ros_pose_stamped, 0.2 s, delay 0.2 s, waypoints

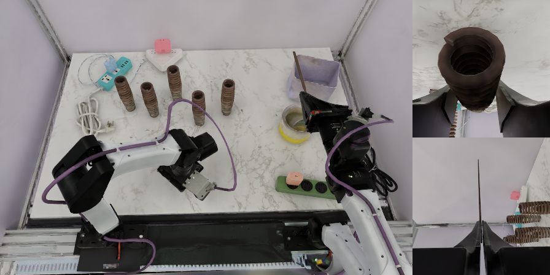R 304 -237 301, 100 9 -1, -1 0 -100, 3. L 207 141 57, 16 16 -97, -78 62 -2, 47. Camera -184 15 936, 49 1 -87, 2 -100 -1
right_pose: {position: {x: 0.3040, y: -0.2370, z: 0.3013}, orientation: {x: -0.526, y: 0.480, z: -0.473, w: 0.519}}
right_gripper: {position: 0.0027}
left_pose: {position: {x: 0.2067, y: 0.1407, z: 0.0567}, orientation: {x: -0.433, y: 0.894, z: 0.039, w: 0.107}}
left_gripper: {position: 0.0473}

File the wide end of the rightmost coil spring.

right_pose: {position: {x: 0.3025, y: -0.2364, z: 0.3042}, orientation: {x: -0.527, y: 0.477, z: -0.473, w: 0.520}}
right_gripper: {position: 0.0000}
left_pose: {position: {x: 0.2019, y: 0.1466, z: 0.0536}, orientation: {x: -0.436, y: 0.893, z: 0.045, w: 0.103}}
left_gripper: {position: 0.0026}
